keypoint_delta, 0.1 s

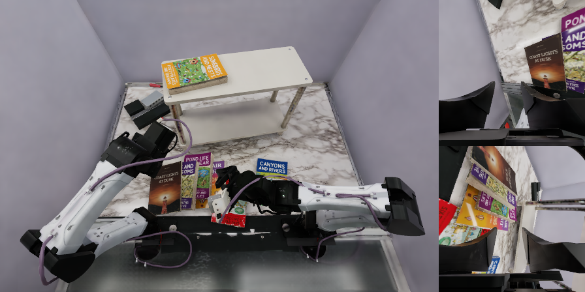R 8 687 249, -79 52 32, -26 -77 59, 62. L -260 621 288, -34 77 53, 82 52 -23, 61. Camera 851, 0 87 49, 100 0 0

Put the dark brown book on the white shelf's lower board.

R441516518501498490471491421 L472549506524513472495552409
